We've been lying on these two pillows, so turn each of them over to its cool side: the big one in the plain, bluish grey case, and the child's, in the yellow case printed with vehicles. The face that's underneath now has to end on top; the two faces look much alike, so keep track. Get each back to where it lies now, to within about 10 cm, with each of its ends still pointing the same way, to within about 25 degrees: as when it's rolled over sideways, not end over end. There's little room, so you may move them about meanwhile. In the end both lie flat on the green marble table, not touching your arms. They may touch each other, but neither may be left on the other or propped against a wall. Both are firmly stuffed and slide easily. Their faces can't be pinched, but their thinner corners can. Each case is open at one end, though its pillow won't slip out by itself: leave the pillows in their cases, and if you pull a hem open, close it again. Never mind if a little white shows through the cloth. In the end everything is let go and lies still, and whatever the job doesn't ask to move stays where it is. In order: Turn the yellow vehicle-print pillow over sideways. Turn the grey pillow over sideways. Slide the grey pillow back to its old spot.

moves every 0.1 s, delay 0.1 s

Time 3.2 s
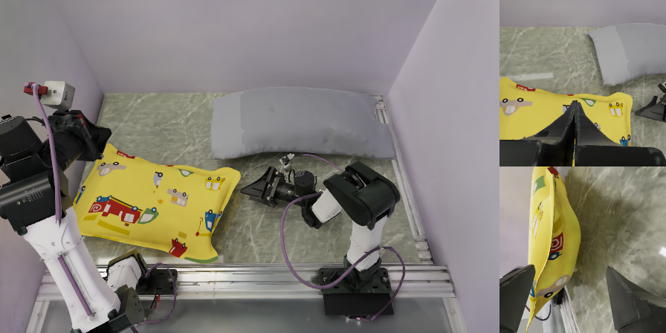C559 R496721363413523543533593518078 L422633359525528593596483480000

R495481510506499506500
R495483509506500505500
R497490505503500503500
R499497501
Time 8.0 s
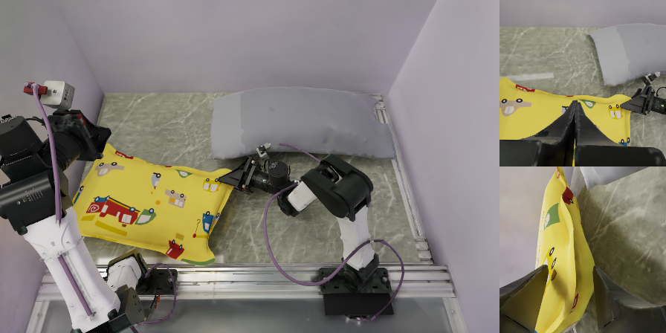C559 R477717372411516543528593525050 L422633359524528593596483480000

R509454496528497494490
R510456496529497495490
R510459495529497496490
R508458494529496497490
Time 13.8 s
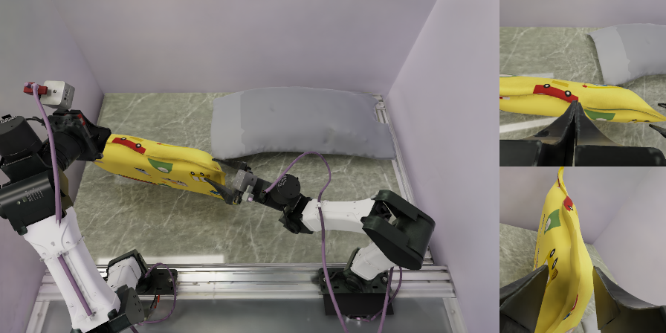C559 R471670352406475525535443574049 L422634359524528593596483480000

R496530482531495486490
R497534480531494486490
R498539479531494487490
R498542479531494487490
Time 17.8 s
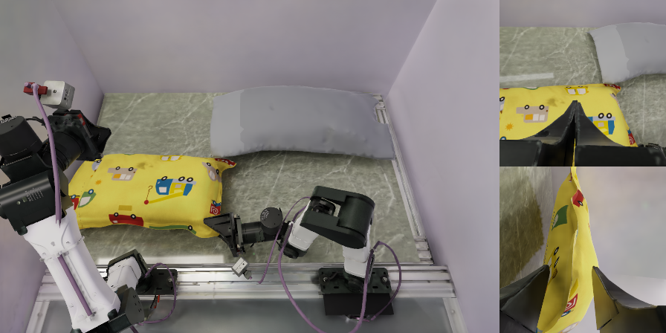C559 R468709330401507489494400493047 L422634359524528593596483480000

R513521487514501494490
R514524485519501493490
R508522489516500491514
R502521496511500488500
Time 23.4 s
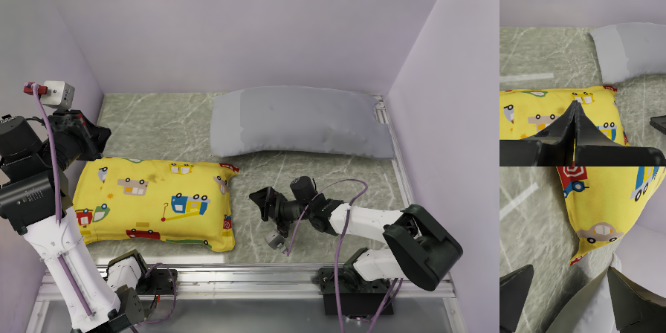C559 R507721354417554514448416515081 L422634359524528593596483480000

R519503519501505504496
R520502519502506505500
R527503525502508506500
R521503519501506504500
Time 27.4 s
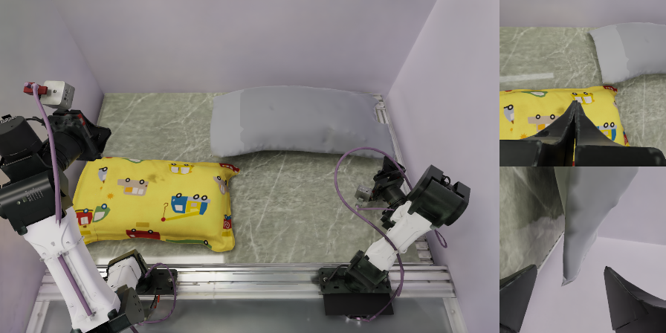C559 R611722388469516594493401514074 L422634359524528593596483480000

R516499502502502501500
R513499503502502501500
R512499503
R512499503501501502500
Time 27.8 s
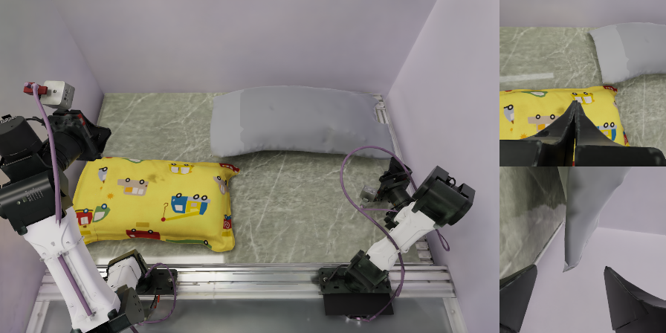C559 R615722387472515595493401513074 L422634359524528593596483480000

R512499503501501502500
R512499503501502502500
R508500503
R505500503
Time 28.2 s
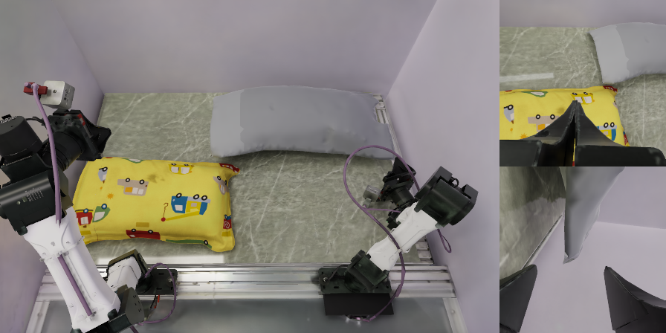C559 R618722387474514596493401512074 L422634359524528593596483480000

R504499504
R504499504
R504499503
R503500503
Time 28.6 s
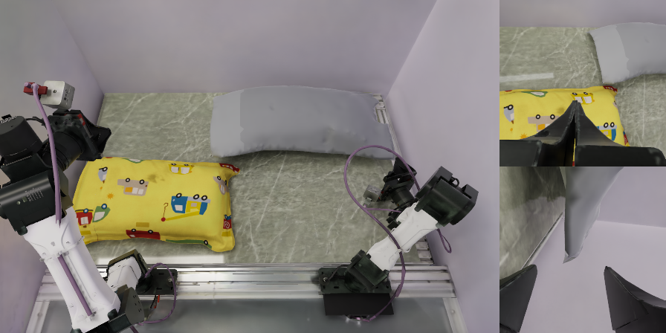C559 R618722387474513596494401512074 L422634359524528593596483480000

R501501501
hold
hold
hold
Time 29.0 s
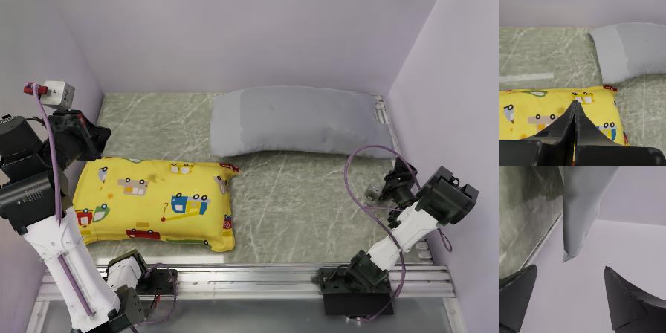C559 R619722388474513596495401512074 L422634359524528593596483480000

hold
R498500510501499500500
R496501519
R496500519
R494499521502500499500
R495498519
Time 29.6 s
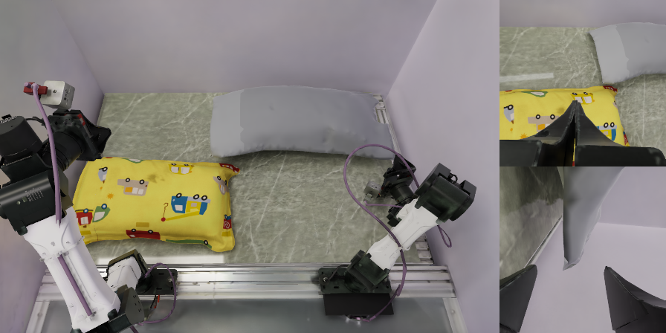C559 R618722392472512595495401511074 L422634359524528593596483480000

R498498517502502499500
R498498516502502499500
R499497514502502499500
R499497513502502499500
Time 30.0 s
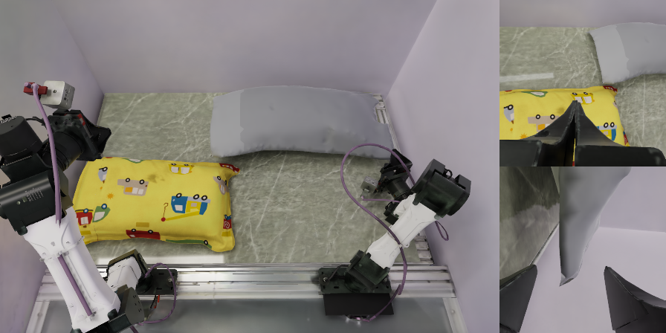C559 R617723396472511595496401510074 L422634359524528593596483480000

R499497511
R499497511
R499498511
R498498512
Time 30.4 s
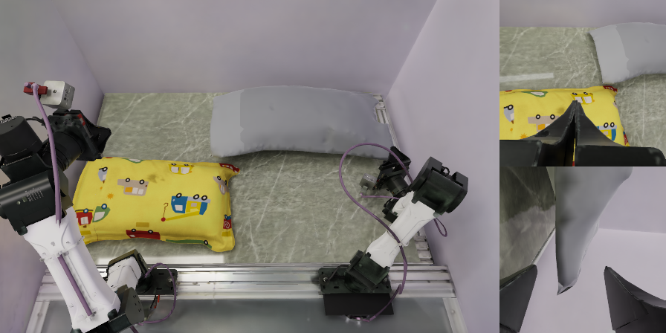C559 R617723399472510595496401509074 L422634359524528593596483480000

R498498510
R499498507
R499499505
R500499503501502499460
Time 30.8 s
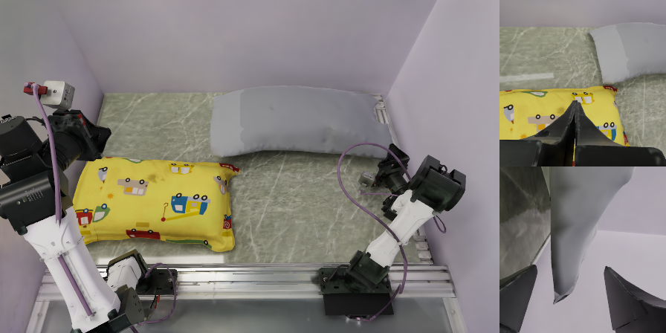C559 R616722401472510596495401509069 L422634359524528593596483480000

R499500503501502499460
R499499503501501499460
R499504501499501500460
R499504501499501500460
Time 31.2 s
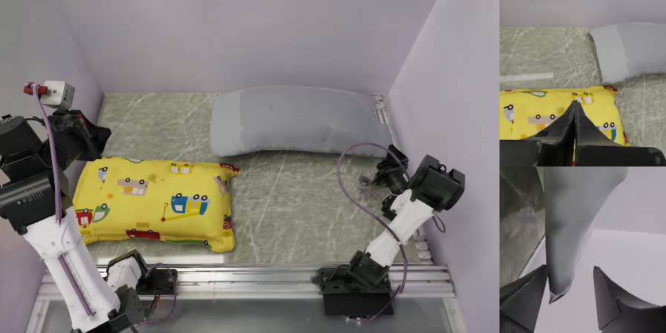C559 R616721402473508596494400507050 L422634359524528593596483480000

R500504500498501500460
R500504500
R500504499
R500504499
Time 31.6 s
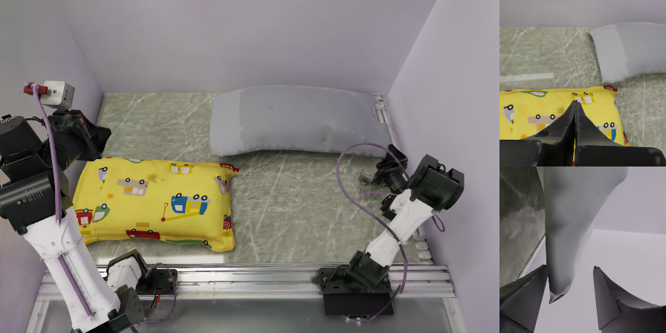C559 R616721402473508596494400507050 L422634359524528593596483480000

R500504499
R500504499
R500504499
R500503499
R500502499
R500503499
R500503499
R500503499
R500503499
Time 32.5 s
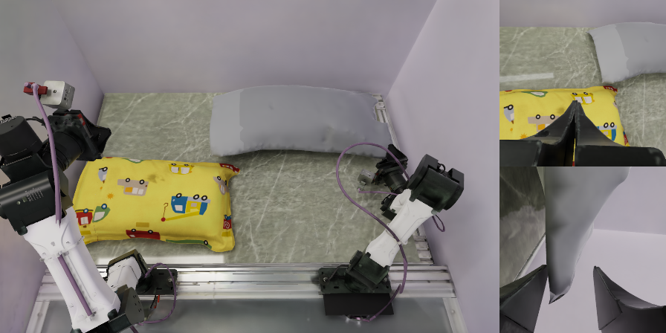C559 R616721402474508596494400507050 L422634359524528593596483480000

R500503499
R500493502499499501490
R500484504499498502490
R500473508499497502490
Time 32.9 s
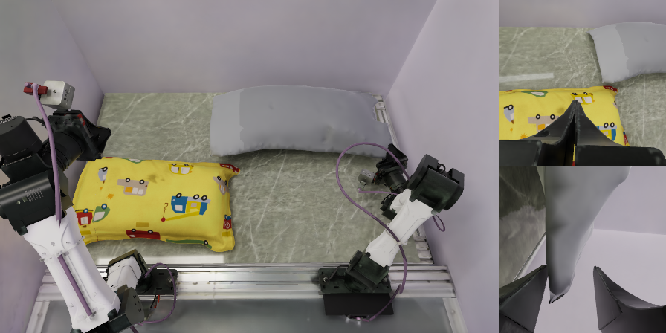C559 R616720402474510596494401508050 L422634359524528593596483480000

R500465511500496503490
R500458515501495504490
R499450517502495504490
R496441519504494504490
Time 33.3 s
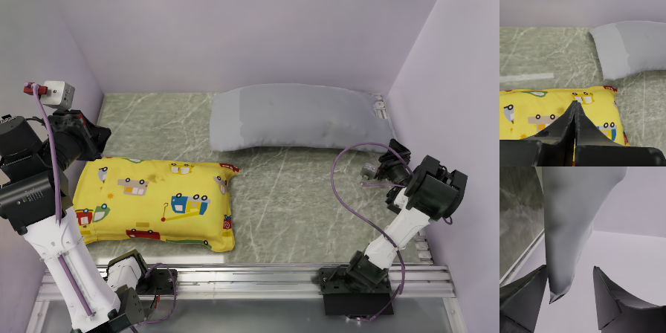C559 R616714405472514595496401514049 L422634359524528593596483480000

R493433519506494504490
R490426519507494504490
R487420519508494504460
R483418517507494503460
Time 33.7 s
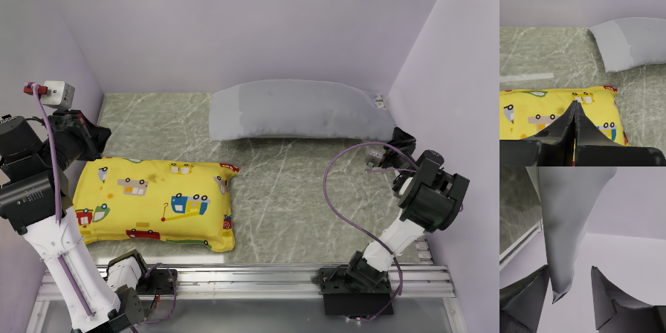C559 R615702409471516594498401516044 L422634359524528593596483480000

R481417514506494503460
R481423510503495502460
R482428507501496502460
R483433503500497500461
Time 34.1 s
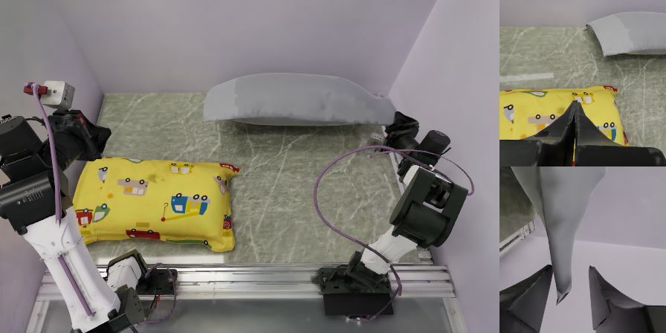C559 R611688412469520593499402521040 L422634359524528593596483480000

R483436501499497499461
R480436498499498499490
R478435496498498499490
R482445496502498499490
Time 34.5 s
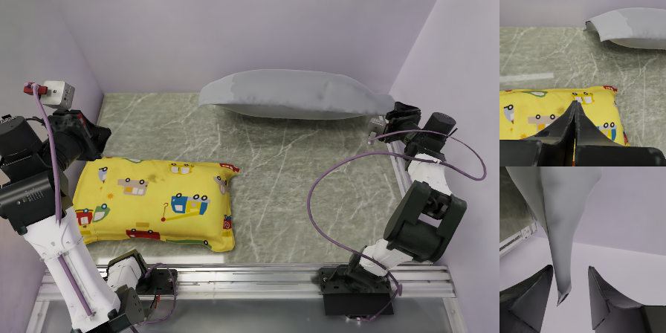C559 R606678411470530590500405532039 L422634359524528593596483480000

R487454498505497499490
R493464501508496499490
R496467505510496499490
R496468506510496500490
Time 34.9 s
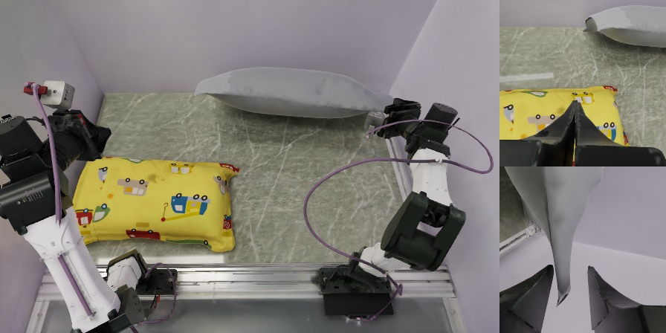C559 R604674410471535589499407536038 L422634359524528593596483480000

R496468506511496500490
R496469506511496500490
R497469506511496500490
R497471506510497500490
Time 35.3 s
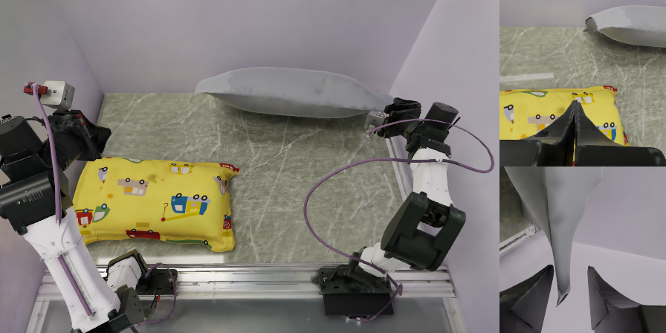C559 R603673410470534589500407536038 L422634359524528593596483480000

R498473505510497499490
R499477505509498498490
R500478505509499497490
R500479505509499497490
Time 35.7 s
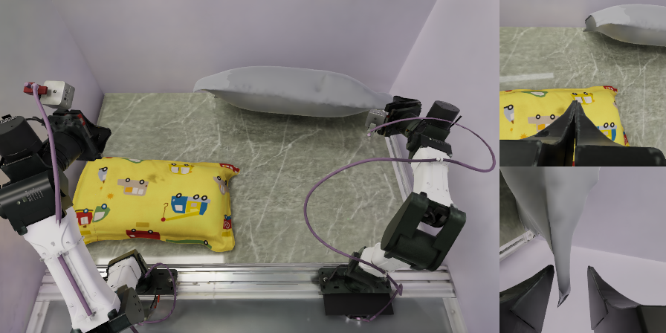C559 R602671410468533589501406535038 L422634359524528593596483480000

R501481505508499497490
R502483504507500497490
R503485503506500497490
R503488503505501497490
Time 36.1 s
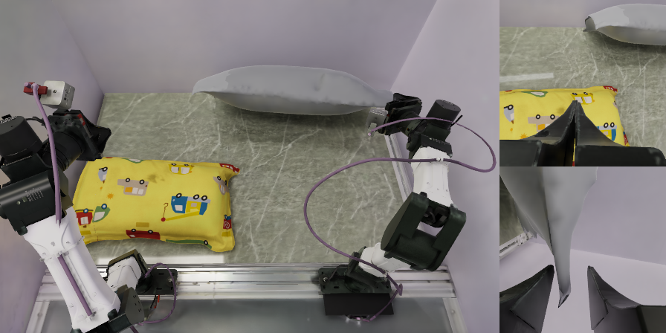C559 R602669411466529589500405531038 L422634359524528593596483480000

R503492502503502498490
R503496501
R503499500
R504500499
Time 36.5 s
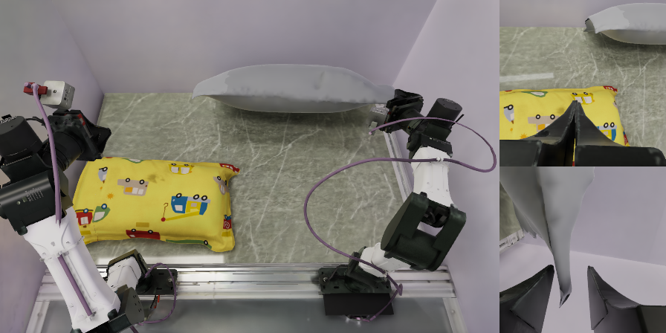C559 R602667412466526590498404528038 L422634359524528593596483480000

R504500499
R503500499
R503500499
R503500499
R503501499
R502502500
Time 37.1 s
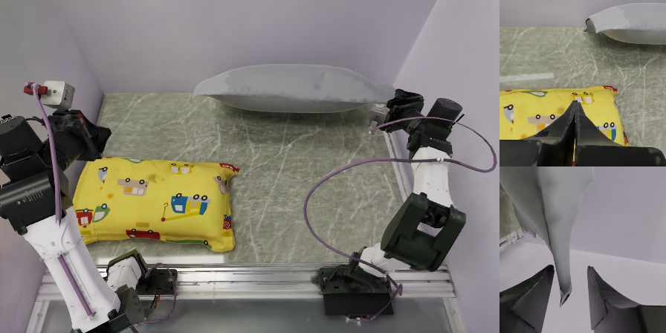C559 R602666411467526591499404527038 L422634359524528593596483480000

R501502500
R501503500
R501502500
R494493496496501499490
R488484491493502499490
R482476485490503500490
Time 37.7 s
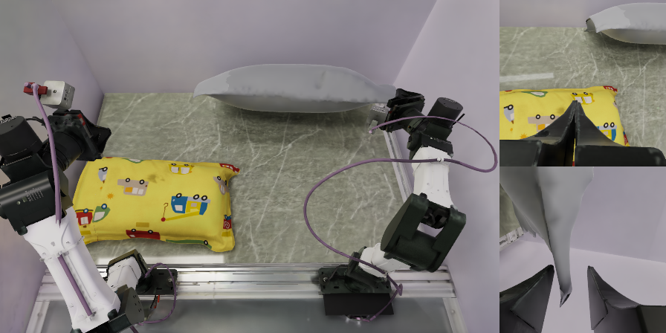C559 R602664411469528591499404529038 L422634359524528593596483480000

R478474480488504501490
R475477475485505504490
R473482472483506507490
R470487469481508510490
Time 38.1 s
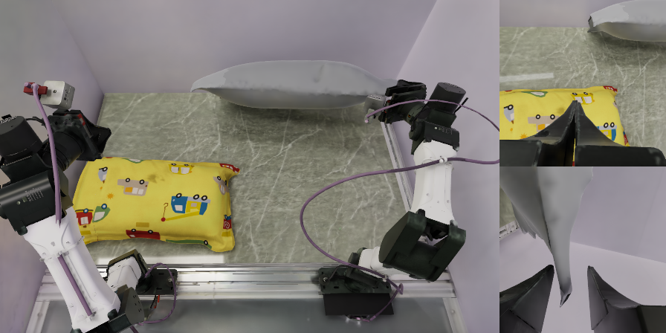C559 R596651406476536590496407536038 L422634359524528593596483480000

R469492467479509513490
R469495464478510515490
R472497465478511516490
R480504472482509514490
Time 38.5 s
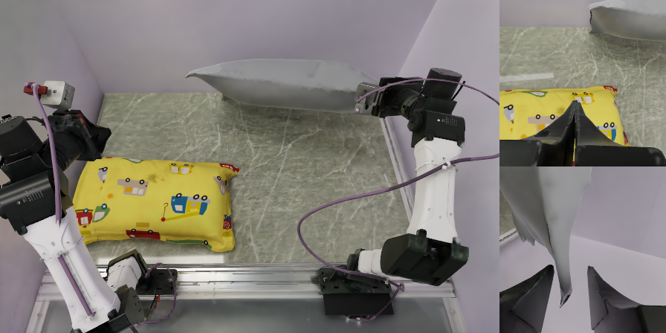C559 R586642396481548586507414550038 L422634359524528593596483480000

R484507475483509514490
R487510479485509513490
R486508481486509512490
R487508487488506510490
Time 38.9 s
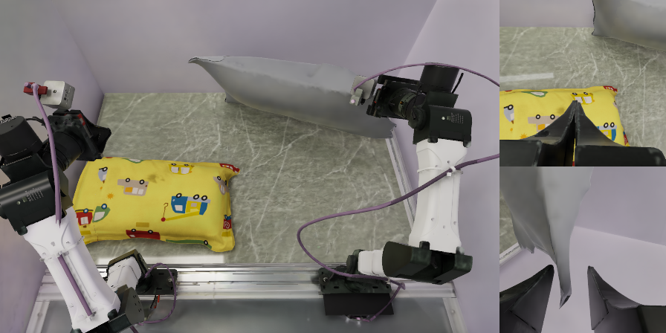C559 R583640389484554582518420557038 L422634359524528593596483480000

R489510491489506510490
R492511495490505509490
R492512498491505508490
R491511499491504508490
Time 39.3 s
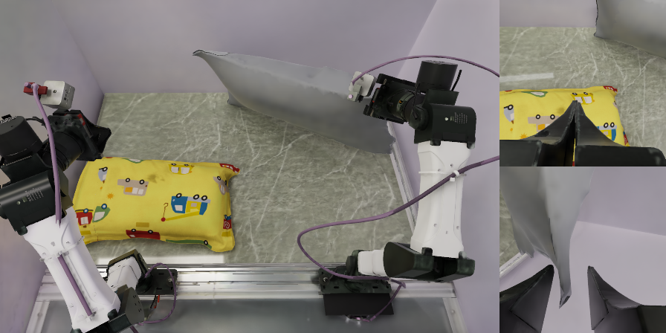C559 R581639385485558580526424560038 L422634359524528593596483480000

R490510500492503508490
R490509500492503507490
R492511501492503506490
R494511503494502505490
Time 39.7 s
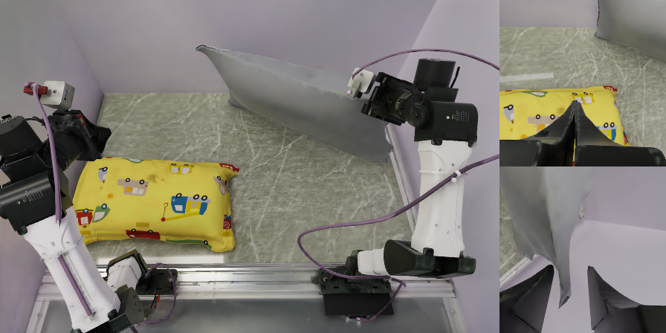C559 R579638383485560578532428561038 L422634359524528593596483480000

R497512505494501504490
R498513507495500503490
R497512507496500502490
R497512508496499502490
